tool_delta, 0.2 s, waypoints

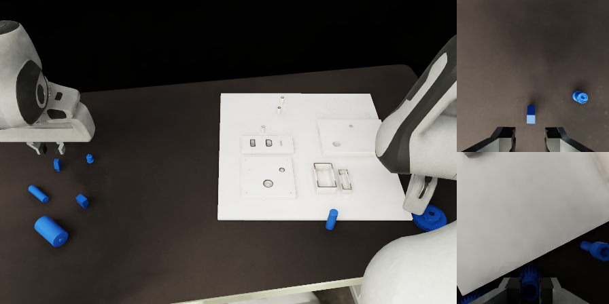R 379 692 538, 0 100 0, 46 0 89, 14. L -370 651 611, 0 100 0, 100 0 0, 24. Camera 716, 0 73 68, 100 0 0

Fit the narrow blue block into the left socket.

R500500494500500500486 L500500500500500500502
